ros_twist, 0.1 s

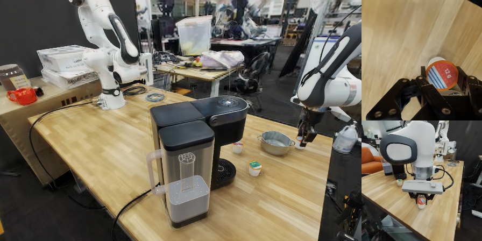R 435 -219 40, 1 -1 -100, -58 81 -1, 50. Camera 271 597 532, 68 -53 -50, -63 -78 -3

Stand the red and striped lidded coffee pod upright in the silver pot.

twist: {linear: {x: 0.051, y: 0.048, z: 0.201}, angular: {x: 0.00, y: 0.00, z: 0.00}}
gripper: {position: 0.030}
